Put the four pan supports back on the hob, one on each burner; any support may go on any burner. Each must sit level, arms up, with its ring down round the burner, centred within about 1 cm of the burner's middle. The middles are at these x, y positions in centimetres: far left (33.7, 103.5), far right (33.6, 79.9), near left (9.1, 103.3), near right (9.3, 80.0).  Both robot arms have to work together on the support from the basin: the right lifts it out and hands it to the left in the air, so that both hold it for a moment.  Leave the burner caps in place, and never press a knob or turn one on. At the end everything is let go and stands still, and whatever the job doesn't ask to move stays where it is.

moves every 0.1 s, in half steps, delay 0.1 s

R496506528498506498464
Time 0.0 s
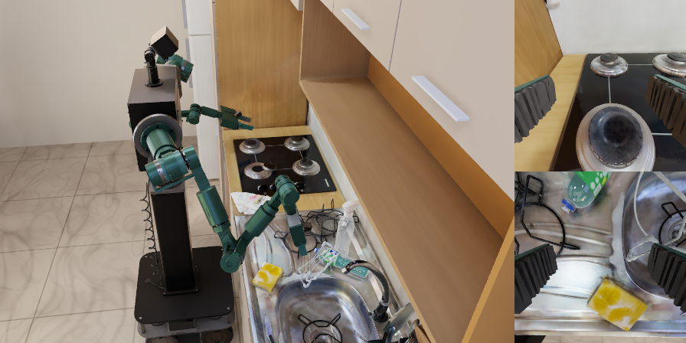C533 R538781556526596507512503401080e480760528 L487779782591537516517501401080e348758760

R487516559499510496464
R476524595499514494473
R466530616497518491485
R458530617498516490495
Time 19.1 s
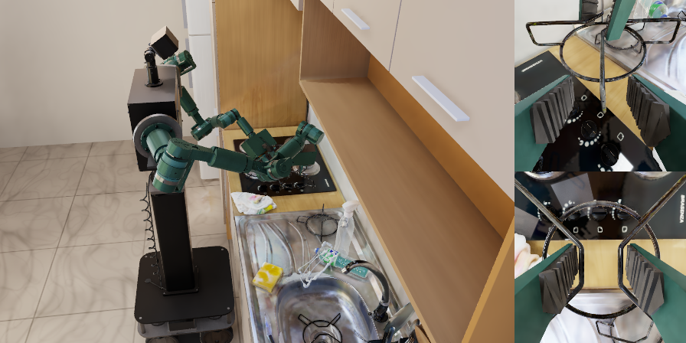C533 R537777665495594534599500513041e506717580 L520778676562562452440498420046e434768758

L503502496498500498460
L498500500500500500464
L500500500500500500475
L500500500500500500486
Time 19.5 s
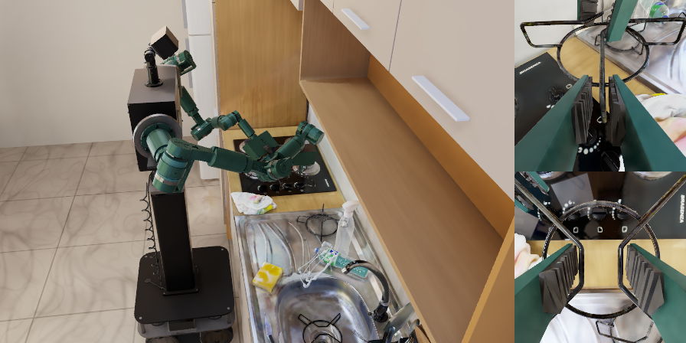C533 R537777665495594534599500513041e506717580 L520778676563561452441497419006e434768758

L500500500502502500495
L500500500502502500495
L500500500500500498495
hold
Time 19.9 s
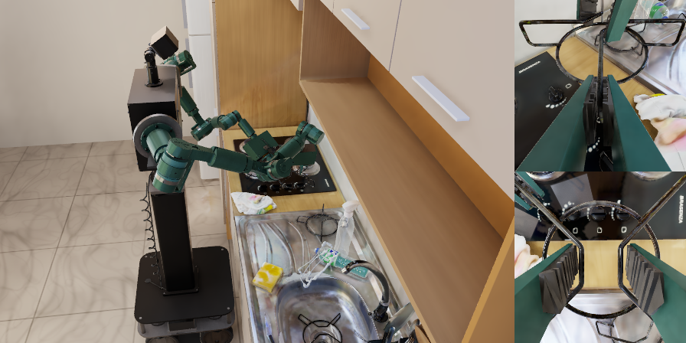C533 R537777665496594534599500513041e506717580 L520778676563561452441498419005e434768758

hold
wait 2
R500500500500500500520
R500500500500500500520
R500500500500500500517
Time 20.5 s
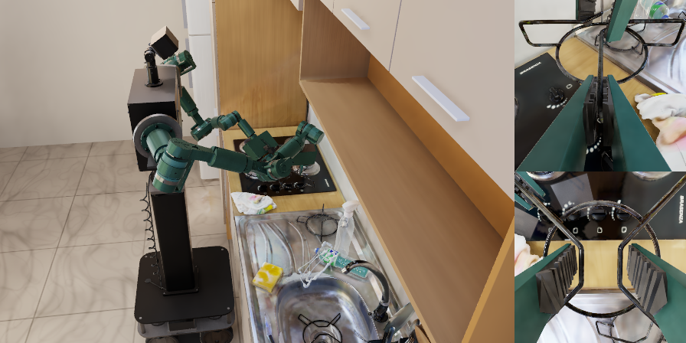C533 R537777665495594534599500514055e506717580 L520779676563561452440500420005e433768758

R500500500500500500505
hold
hold
hold
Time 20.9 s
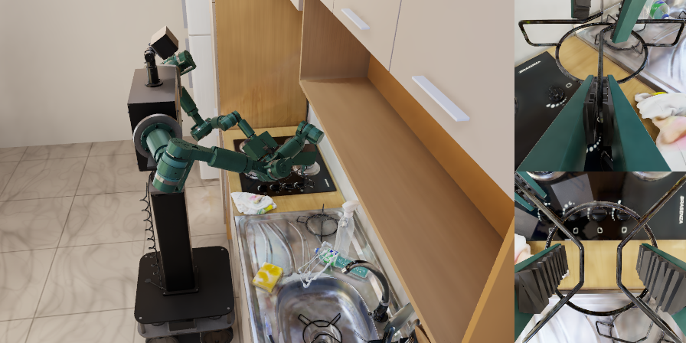C533 R537777665495594534599500514060e507716579 L520779676563561452440498420005e433768758

R502474488500502500520
R503448478502502500520
R522454447504524499512
R534468420506548501500
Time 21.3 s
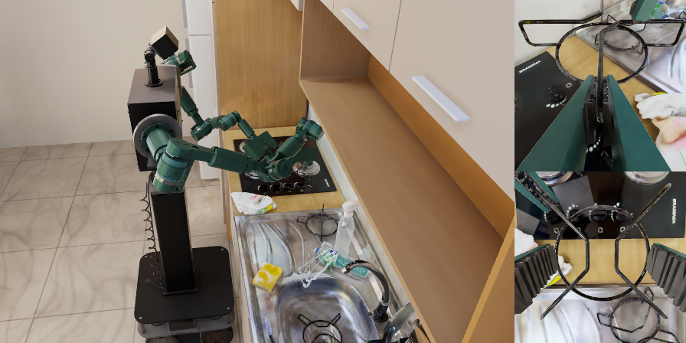C533 R538768661498593537600500505080e508718573 L520779676563561452440498420005e433768757

R542506407506556501500 L506500525500488500495
R543532413508560499500 L513502550500474500495
R541542415507562497500 L518504582502458500495
R541540417507560497500e476562430 L521504604502448500495
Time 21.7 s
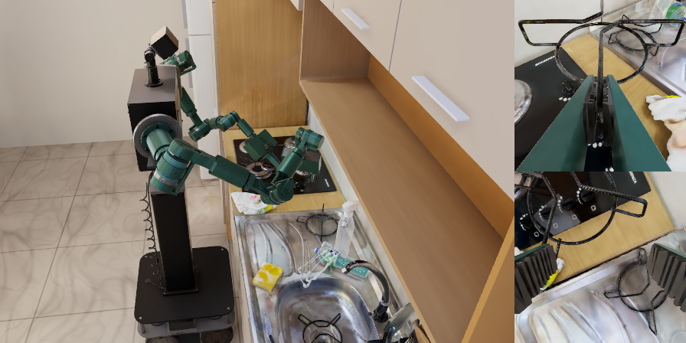C533 R547772642516591539592501461080e508728554 L523779686571561465457499410005e429769756

R543546413507560497500e469562435 L521504614500442500495
R546554410507562497500 L521504614500440500495
R546562420505550495500 L523504615500442500495
R545568430503538496500 L522504612500442500495
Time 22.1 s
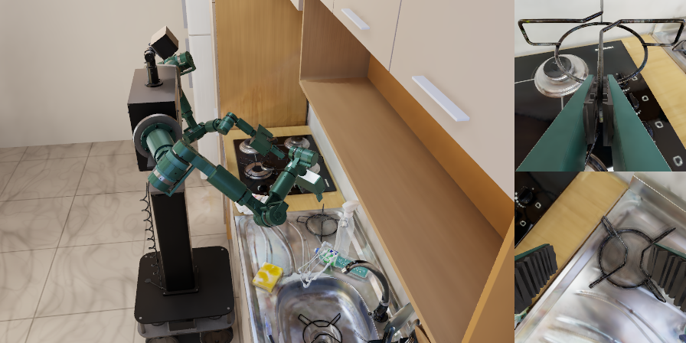C533 R557783625534588533568502426080e503738542 L528780711579561499499498400005e425771750

R536562449502522498500 L521504614502442500495
R527550470500508498500 L522504612502442500495
R514528486 L523502617502440500495
R503508496 L522500612500442500495e554480494
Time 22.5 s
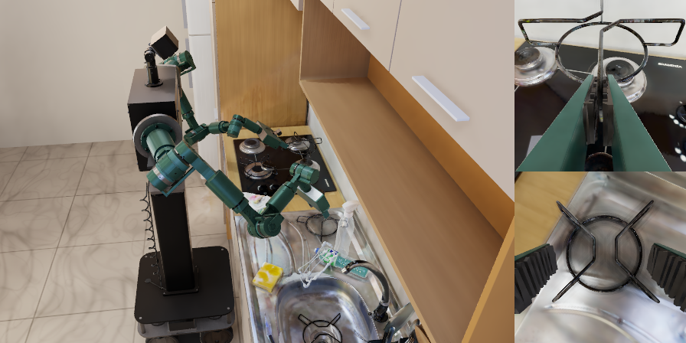C533 R562793617538588529559501419080e499743537 L532781736571562534543499410005e430769746

L523500617500442498495e560476503
L523502619502444498495
L519512616502456500496
L516520612500468500495
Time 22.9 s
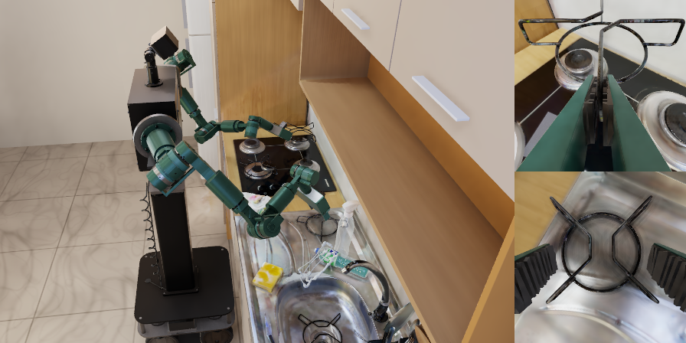C533 R562793617538588529559501419080e499743536 L537783761553561559575499434005e439765747

L510534582500484500495
L502544551
L497548520
L494544499
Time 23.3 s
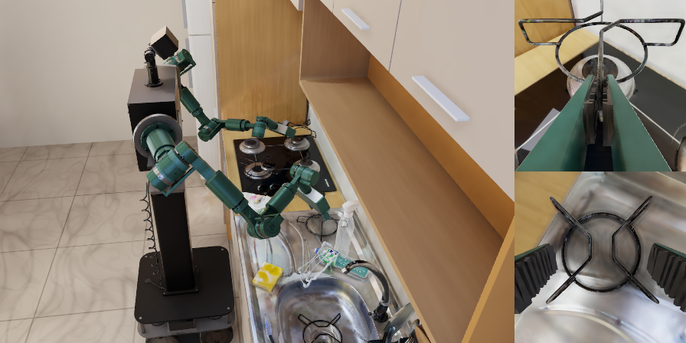C533 R562793617538588529559501419080e499743536 L538791774549561562580499439005e440765751

L497524493
L498506498
hold
hold
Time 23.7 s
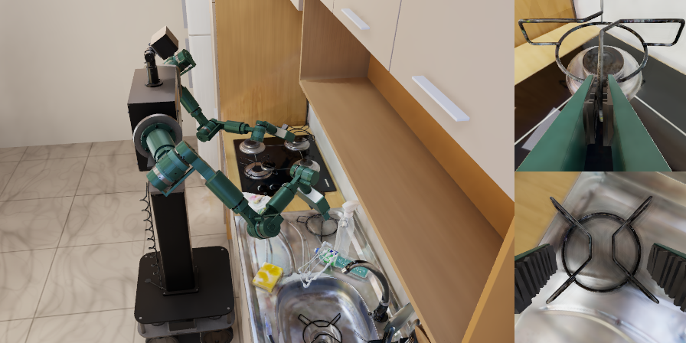C533 R562793617538588529559501419080e498744538 L537795773549561562579499439005e439766752

Re485520516
Re471538534
R498502502e463542543
Re462540549
Re457542554
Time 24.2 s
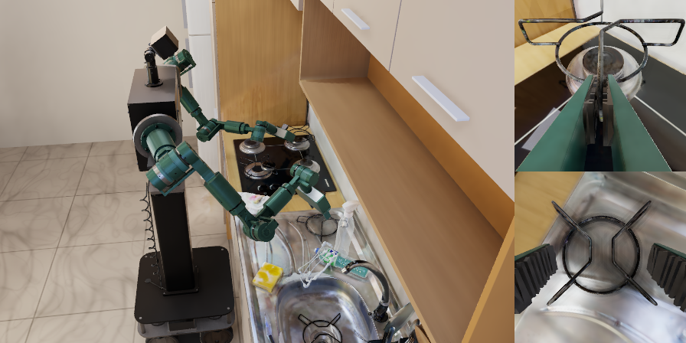C533 R563792618539587530560501420080e494749542 L537795773549561562579499439005e439766752

R497506493
R497506493
R499504492
R499502494
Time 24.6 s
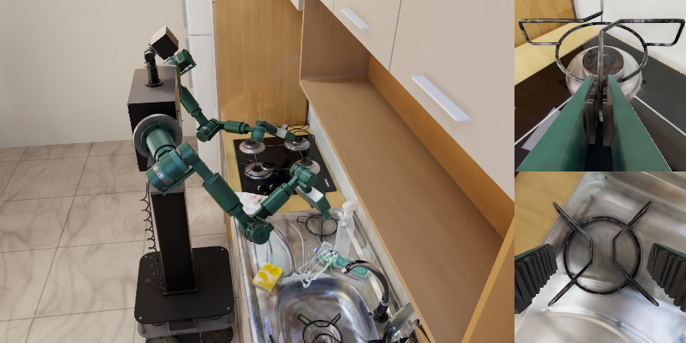C533 R563792618539587530559501420080e491752546 L537795773549561562579499439005e439766752

R499502496
hold
hold
hold
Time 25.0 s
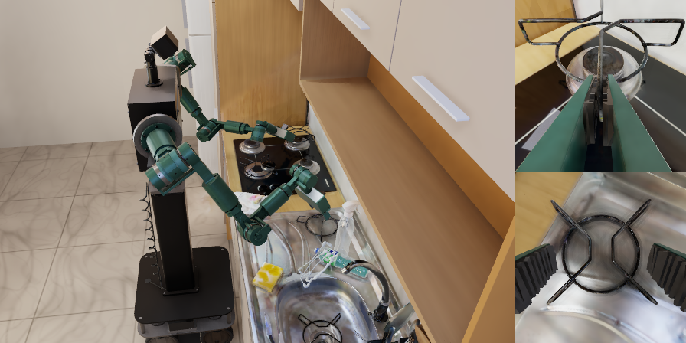C533 R563793617539587530559501419080e490753548 L537794773549561562579499439005e439766752

hold
hold
R504512503 L497510495
R507522505 L495522491500500498495
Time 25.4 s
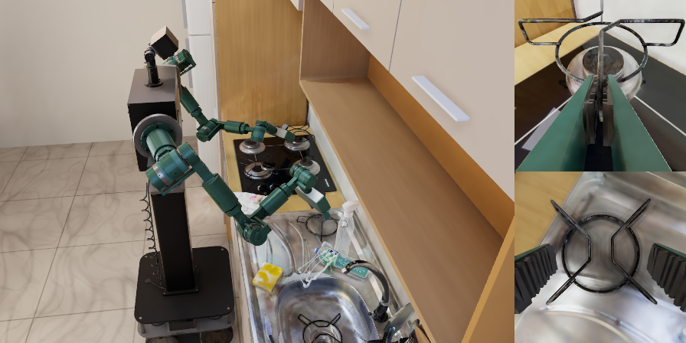C533 R563793617539587530559501419080e490754548 L537795772549561562579499439005e438766751

R509530507 L494524489
R511534510502500498500 L494522489500500498495
R509530509 L495518493
R507526507 L499512496
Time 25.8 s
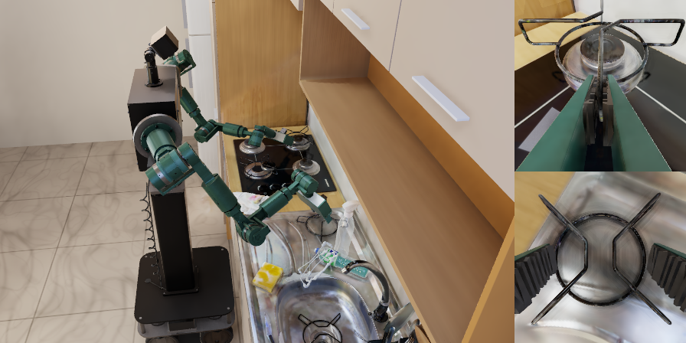C533 R565800619539587530559502419080e488755549 L536800770549560563580498439005e436767751

R507522505 L500510498
R507520505 L500510498
R507518505 L498510498
R505516507 L499510496
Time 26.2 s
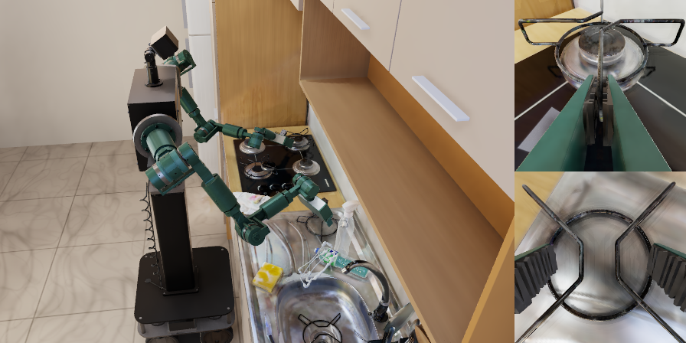C533 R567804620539587530559502419080e488755550 L536802770549560563580498439005e436767751

R504508503500500500460 L498506498500500500508e504498511
R502502500500500500460 Le504498513
R500500500500500500460
R500500502500500500460 L502500500
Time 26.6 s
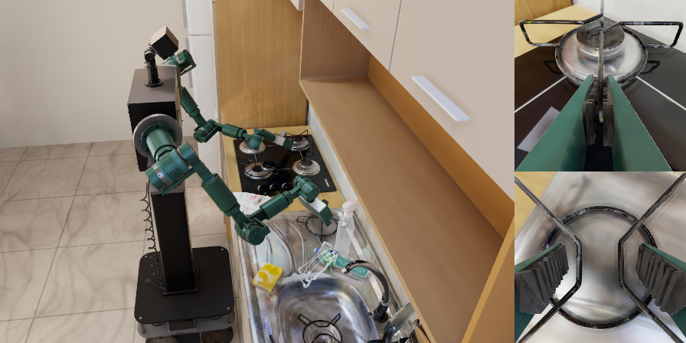C533 R567806620539587530559502419048e488755551 L536803769550560562579498439005e436767752

R500500500500500500460 L500502500500500500509
R500500500500500500460
R500500500500500500460 L500502500500500500514
R500500500500500500460
